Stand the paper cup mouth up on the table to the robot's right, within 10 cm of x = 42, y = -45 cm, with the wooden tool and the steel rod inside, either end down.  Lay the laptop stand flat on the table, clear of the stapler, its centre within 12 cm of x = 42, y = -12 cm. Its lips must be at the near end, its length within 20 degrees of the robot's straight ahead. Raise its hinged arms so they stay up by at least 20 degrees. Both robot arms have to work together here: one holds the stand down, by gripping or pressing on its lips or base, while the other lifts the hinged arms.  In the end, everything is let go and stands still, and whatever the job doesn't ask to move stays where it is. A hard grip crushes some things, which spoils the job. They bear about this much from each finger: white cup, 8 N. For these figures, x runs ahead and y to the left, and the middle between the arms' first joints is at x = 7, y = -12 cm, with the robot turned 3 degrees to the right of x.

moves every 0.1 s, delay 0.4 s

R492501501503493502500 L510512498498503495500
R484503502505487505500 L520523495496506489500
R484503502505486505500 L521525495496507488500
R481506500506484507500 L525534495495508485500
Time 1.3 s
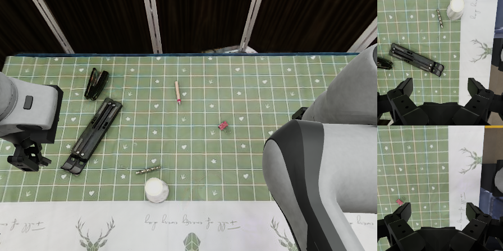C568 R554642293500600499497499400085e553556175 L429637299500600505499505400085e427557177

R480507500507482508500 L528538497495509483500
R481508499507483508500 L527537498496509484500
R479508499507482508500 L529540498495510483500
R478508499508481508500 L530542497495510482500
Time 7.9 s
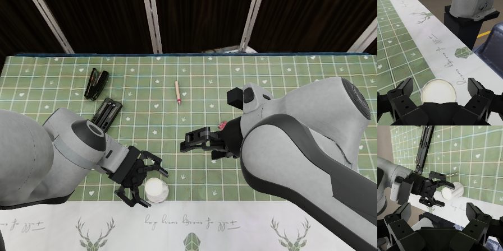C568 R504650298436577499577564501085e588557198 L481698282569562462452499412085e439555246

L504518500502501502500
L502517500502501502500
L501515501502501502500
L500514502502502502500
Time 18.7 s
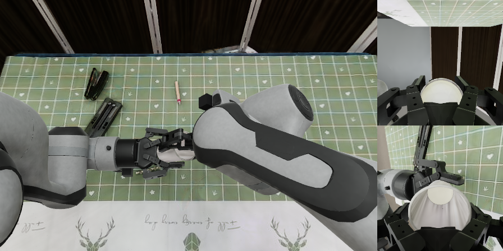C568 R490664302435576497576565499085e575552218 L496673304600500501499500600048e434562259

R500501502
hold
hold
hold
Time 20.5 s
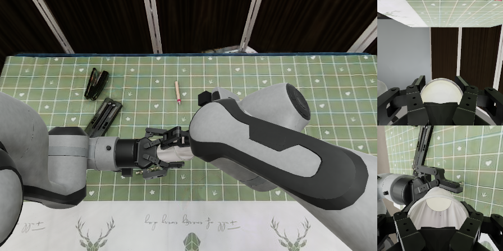C568 R490665304436577500577564500067e574551220 L496673304600500501499500600048e434562259

R501501498
R501501498
R501501498
R501501498 L500500500500500500537
R500501498 L500500500500500500537
L500500501500500500533
L500500501500500500524
R500499503 L500500501500500500515
R500499503 L500500501500500500505
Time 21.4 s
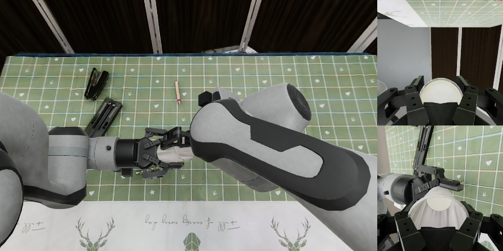C568 R490666304436577499577564500067e574551220 L496673304600500501499500600061e434562259

R500499502
R500499502
hold
hold
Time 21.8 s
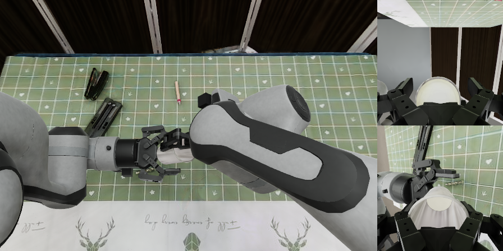C568 R490666304436577499577564501067e574551219 L496673304600500501499500600085e434562259

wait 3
R510491501502495497500 L485500500
R521483501504490494500 L470500500
R519483500503490495500 L470500499
R528487498502488495500 L465499498
R535495497503484494500 L465497498500503499500
R530500496501486494500 L473496497500504498500
R533507496502485494500 L476496500504508501500
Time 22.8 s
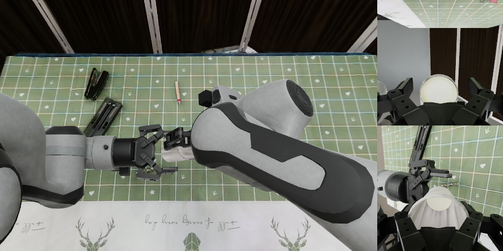C568 R495663305441581499580559509067e575551217 L492674305600502503497500600085e433562259

R535512497503483493500 L479497501508512503500
R534515497503483493500 L482498501509513504500
R539518498503482493500 L480498504511515505500
R543520500503481492500 L479500506512516506500
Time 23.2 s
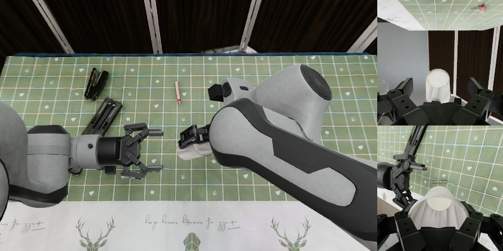C568 R504662306447585496583553520067e577552213 L483674306600503503497498600085e430562259

R539519500503482492500 L480501505511515506500
R541520501503482491500 L479503507512515507500
R543521501503481491500 L477505507513516508500
R539519500502482492500 L479507506512514507500
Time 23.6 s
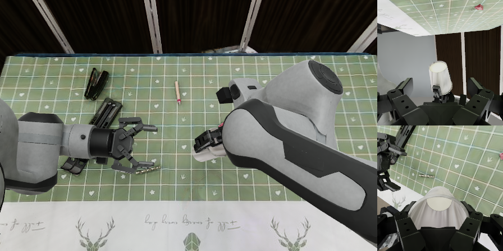C568 R516666306455589494582544537067e577552213 L478672309599510490511487599085e429562259

R542520500502482492500 L477508508512515508500
R545520500502481491500 L476509509512515509500
R541518500502482491500 L478510507511514508500
R543519500502482491500 L477510509512515509500
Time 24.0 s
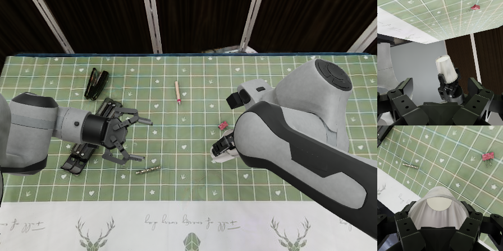C568 R526671307464593493580535549067e576551213 L474671312597517481522478595085e429562259

R545520501503481491500 L476511509513516509500
R541519501503483492500 L478512508511515509500
R544521502503483491500 L477512509512515509500
R545522503504482490500 L476513510512516510500
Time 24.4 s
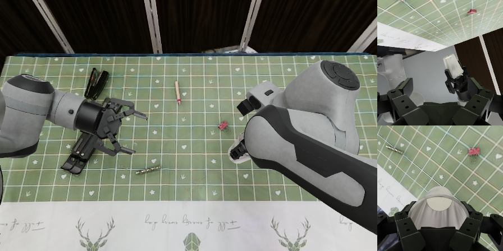C568 R537675307473596493574525562067e575551214 L469671316592527473535469588085e428562259

R541521503504483491500 L478513508511515509500
R543523502504482491500 L477513509512515509500
R544525501505481491500 L476514510512516510500
R539524500504483492500 L477514508511515509500
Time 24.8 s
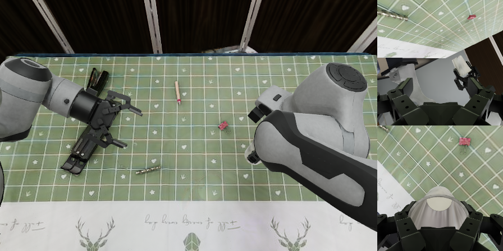C568 R551680308484599494564515575067e573551216 L463672319585540465550461578085e429562260

R538530498504484492500 L475515510512516510500
R536536498504484491500 L473516512514517511500
R528532498502487492500 L477514509511514509500
R522536497500491494500 L476514511511515510500
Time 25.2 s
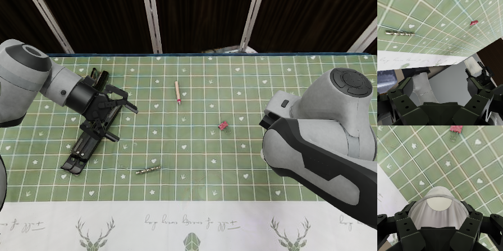C568 R562685310493600498553506585067e570550219 L459673323577551461562457566085e429562260

R516538499499494496500 L473516512513517511500
R513537500499496497500 L470518514515519513500
R515534500499496494500 L468519516516520513500
R514524500499496493500 L468519517517521513500
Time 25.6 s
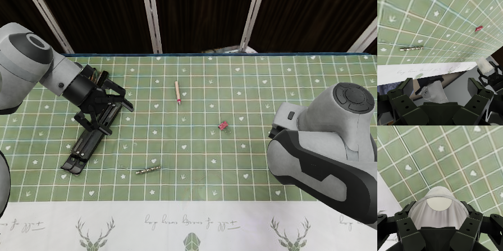C568 R568691310497600501545500589067e564550225 L454675326569560460571455554085e430562260

R512515501499496494500 L468519517517521513500
R510507503499497497500 L467519516517521513500
R508503503 L467518516517520514500
R507501503 L467517515517520514500
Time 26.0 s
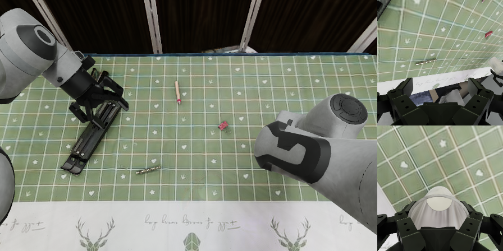C568 R569701309498600501543500590067e552552234 L447680332552576461585457530085e432562260

R506501502 L468517514517520513500
R505502501 L469517511517520513500
R503502500 L470517509517520513500
R501502500 L472518506517520513500
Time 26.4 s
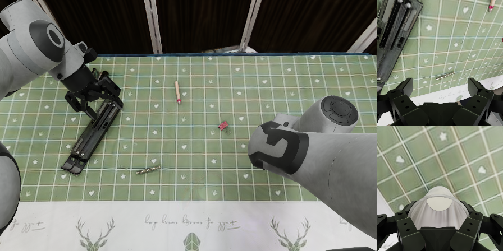C568 R570701310500600501543500590067e548553237 L440684338537587467593464510085e433562260

L476518503517520513500
L482512498512515510500
L486512494510514508500
L487511494510513508500
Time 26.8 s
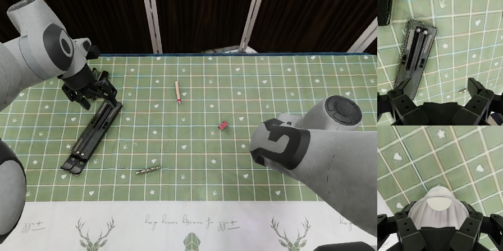C568 R572702310500600501541499591067e547553238 L433689344521595478596476487085e435562259

L487511494509512508500
L488510493508511507500
L490508492507510506500
L491508493507509506500
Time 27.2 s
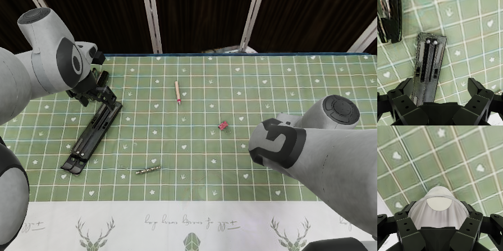C568 R572702310501600500541499591067e546554239 L430694346509599489595488471085e436561258

L492507492506509506500
L493507492506508505500
L493505492504507504500
L493502492502505503500
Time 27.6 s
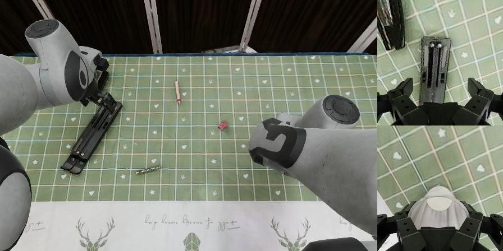C568 R571702310500600500541500591067e546554239 L429697347504600495593494464085e437561258

L493500493501504502500
L493498494501503502500
L493498494501503502500
L493498494501503502500
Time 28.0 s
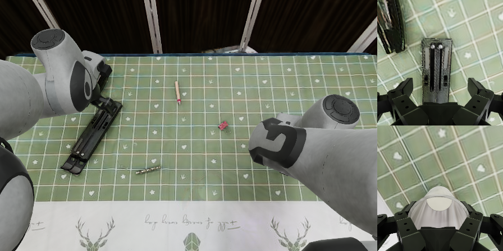C568 R571702310500600500541500591067e546554239 L429699346502600499592498460085e437561258

L494499494
L496499495
L498499497
hold
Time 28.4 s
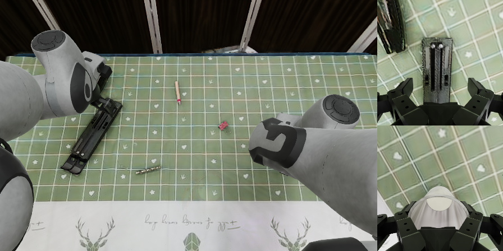C568 R571702310500600500541500591067e546554239 L429699346501600500591500459085e437561257

hold
hold
L500501502
L500501502
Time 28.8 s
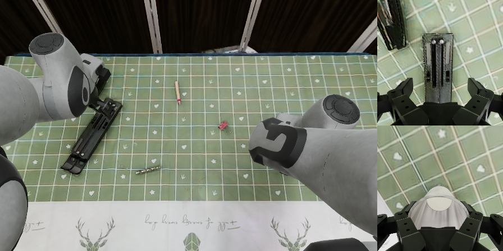C568 R571702310500600500541500591067e546554238 L428699344500600500590500457085e437560256

L500501502
L500501502
L500501502
L500501502
L500501502
R500504499 L500501502
R500507499 L500501502
R500510499 L500501502
R501511499 L500501501
R503513500 L500502501
R504514501500498497500
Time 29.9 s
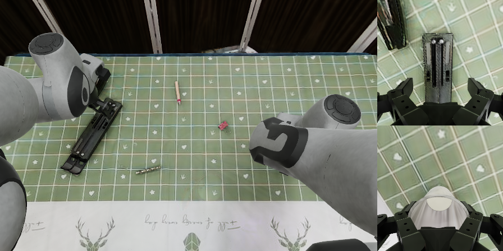C568 R571702310499600500542500591067e546554239 L428699344500600501590500457085e437560256

R505514502500498497500 L500502501
R506512504500498496500
R507509505501498496500
R507506506501498496500
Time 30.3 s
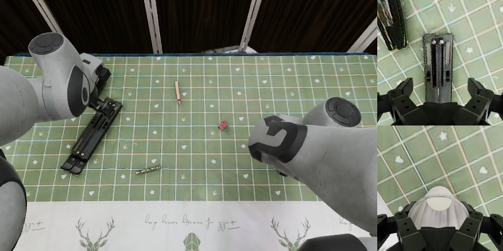C568 R570704309497600500543502590067e546554240 L428699344500600501590500457085e437560256

R506505506501498496500
R506504506502498496500
R506504506501498496500
R505505504501499496500
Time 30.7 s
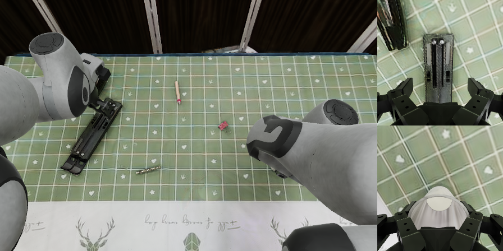C568 R570706308497600499543502590067e544555242 L428699345500600500590501457085e437560256

R504504503
R503503502
R502501500
R502501498
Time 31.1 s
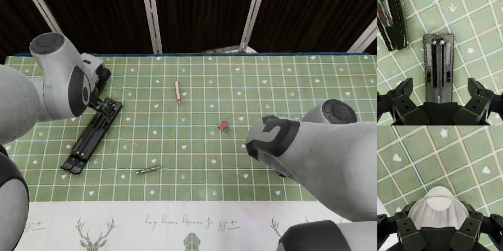C568 R571706310499600500542501591067e543556243 L427699345499600500590501457085e437560256

R501500498
R501500498
hold
hold
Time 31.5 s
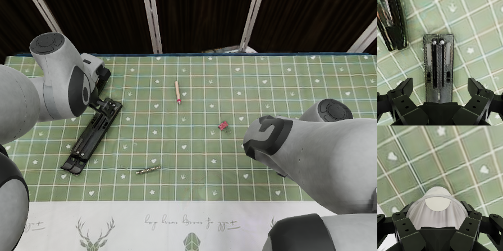C568 R571707310500600500541499591067e542556244 L427699345499600500590501457085e437560256

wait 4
R500500498500500500518
R500500498500500500518
R500500499500500500515
R499499501500500501506
R498498503
R498498503
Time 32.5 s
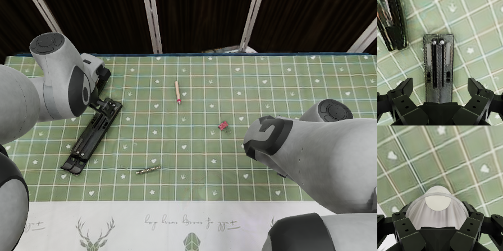C568 R572707310501600500542500591079e542556244 L428699345500600500590501457085e437560256

R498498503
R498498503
R498498503
R498498502
R498498501
R498484500
R498470499
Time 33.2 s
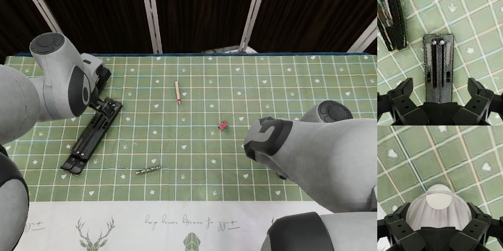C568 R572707310501600500542500591085e542556244 L428699345500600500590501457085e437560256

R490457498500500502500
R478451496500500505500
R458466492501498509500e579486442
R444481489501495512500e561493458
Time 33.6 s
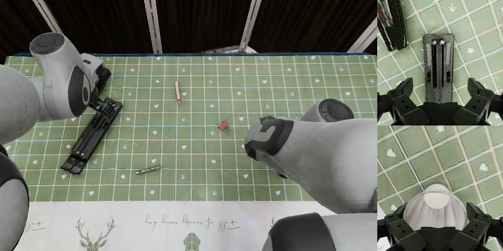C568 R574703311504600500539498592085e547554239 L428699345500600500590501457085e437560256

R438493488501493513500
R438502488499492510500
R442507488499491508500
R445509490499491507500
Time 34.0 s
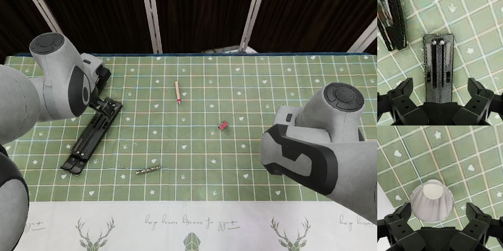C568 R567692312498600502535499594085e559551229 L428699345500600500590500457085e437560256

R447510492499490507460
R449510494500490507460
R452510495501489506460
R455511497502489504468
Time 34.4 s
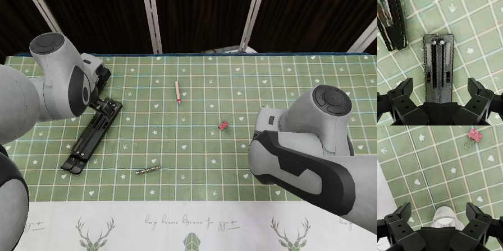C568 R551693310490599501527502596085e564550226 L428699345500600500590500457085e437560256

R457511498502489503478
R458510500502489502487
R460509503503489500500e431505504
R460509502502488499500e439507503
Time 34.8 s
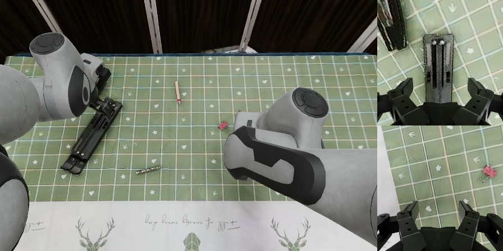C568 R534694308478598498516505599053e558551229 L428699345500600500590500457085e437560256

R459510500500488501500
R458511498499489503500
R458511499499489503500
R458511500499489504500
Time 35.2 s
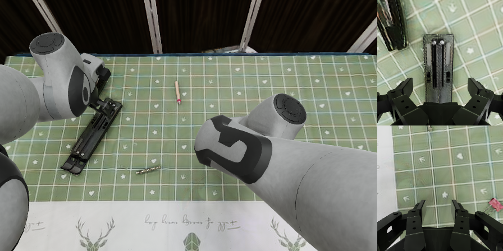C568 R519696308472596499506502600040e545551230 L428699345500600500590500457085e437560256

R456511500499489504500e480510515
R456512499499489504500
R460511499499489505500
R473509500500492503500
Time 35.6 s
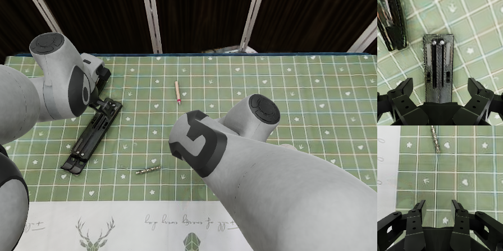C568 R503697307467594496493501600040e535553232 L428699345500600501590500457085e437560256

R477509501501492503500
R480509502502492502500
R481510501501492501500
R484511501501493501500
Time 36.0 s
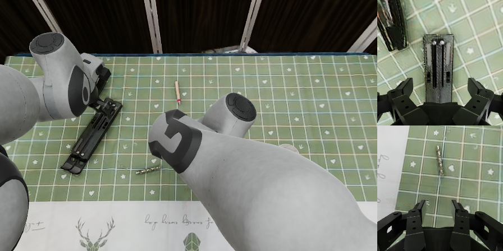C568 R492698306463592492486503599040e534555235 L428699345500600501590501457085e437560256

R488511501501494500500
R490512500501495499500
R491511500501495499500
R490511500501495499500
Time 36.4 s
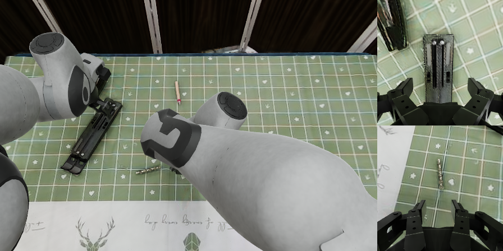C568 R485698306459591491481501598040e537555239 L428699345500600501590501457085e437560256

R490511500501495499500
R491511500501495499500
R494511501501496499500
R496510501501496499500
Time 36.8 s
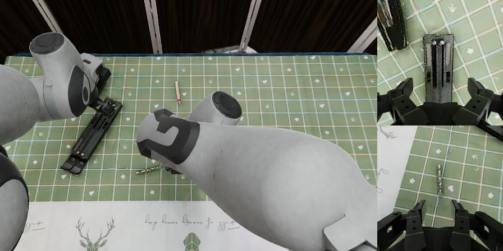C568 R483699306458590490479501598040e538556241 L428699345500600501590501457085e437560256

R499510501501497499500
R500509500501497498500
R500509500501497498500
R500509499501497498500
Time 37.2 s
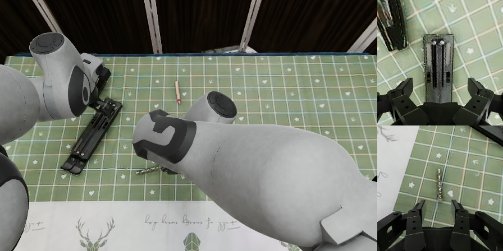C568 R480699306457590489477501597040e538557243 L428699345500600501591500457085e437560256

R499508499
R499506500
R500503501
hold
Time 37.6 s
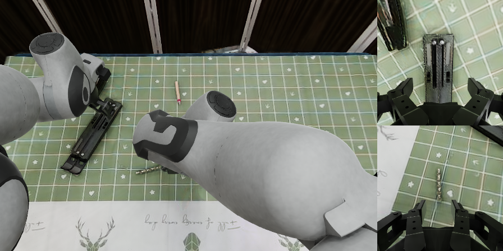C568 R480700306458590489475500597040e538557244 L428699345500600500591500457085e437560256

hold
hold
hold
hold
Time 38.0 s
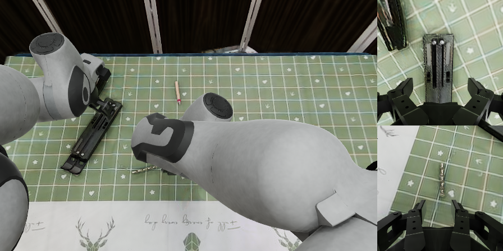C568 R480702306459591489474500597040e538558246 L428699345500600500591500457085e437560256

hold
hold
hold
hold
